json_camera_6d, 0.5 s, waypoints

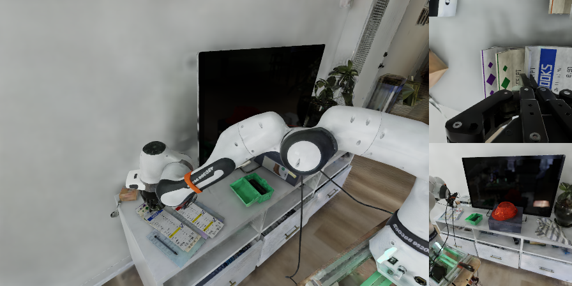R -262 273 862, -21 76 62, 77 52 -37, 2. Camera 731, 5 -85 -53
{"arm": {"position": [-0.262, 0.273, 0.862], "rotation": [0.597, -0.398, 0.696, 0.773, 0.517, -0.368], "gripper": 0.002}}

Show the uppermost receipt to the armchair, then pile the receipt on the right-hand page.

{"arm": {"position": [-0.216, 0.193, 0.779], "rotation": [0.601, -0.396, 0.694, 0.787, 0.443, -0.429], "gripper": 0.000}}
